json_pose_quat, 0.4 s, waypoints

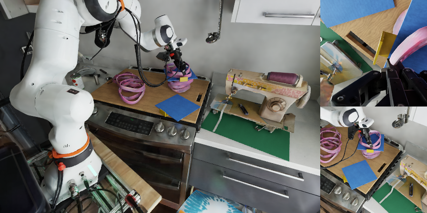R 727 33 204, 24 -35 -91, 47 86 -21, 7. Camera -78 -518 646, 59 56 -59, 68 -73 -2
{"arm": {"position": [0.727, 0.033, 0.204], "rotation": [0.158, 0.221, 0.951, -0.146], "gripper": 0.007}}

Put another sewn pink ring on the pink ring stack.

{"arm": {"position": [0.734, 0.034, 0.200], "rotation": [0.170, 0.225, 0.948, -0.144], "gripper": 0.000}}
